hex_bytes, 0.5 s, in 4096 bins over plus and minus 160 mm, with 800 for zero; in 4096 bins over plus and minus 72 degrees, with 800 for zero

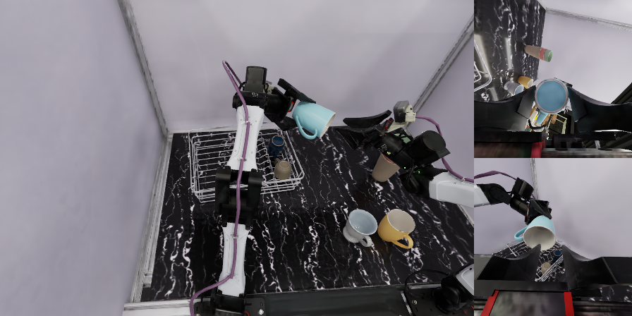R 314 498 542, -73 -28 62, 63 3 77, 49. L 205 500 601, 85 37 37, 29 -92 25, 74. Camera 836, 0 77 64, 100 0 0

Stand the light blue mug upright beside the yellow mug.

7938279DB7F08147FB495800800800800800800A06
